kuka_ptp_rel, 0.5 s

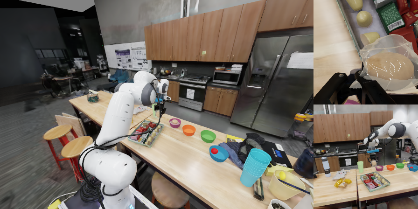R joints 7 35 4 -79 3 94 28, 612 133 148, -36 3 -93, 30 95 -8, 58. Camera -127 -335 701, 75 49 -44, 52 -85 -5

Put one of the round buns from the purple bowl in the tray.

PTP_REL {A1 2.02, A2 6.09, A3 3.36, A4 2.79, A5 -2.64, A6 -3.98, A7 -11.82}
GRIP(18.0)
